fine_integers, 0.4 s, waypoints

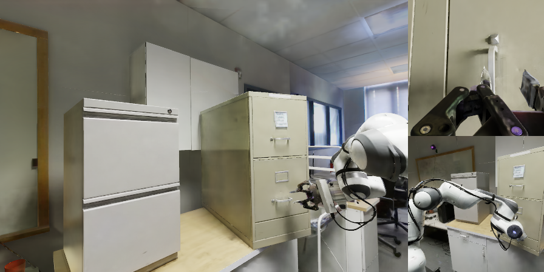R 582 -412 248, 94 19 -30, 32 -10 94, 43. Camera 39 519 536, 81 -58 2, -58 -81 -2
58213,-41186,24759,14561,15132,12685,4319

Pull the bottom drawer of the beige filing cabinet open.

62514,-40716,22598,14501,15254,12523,4340
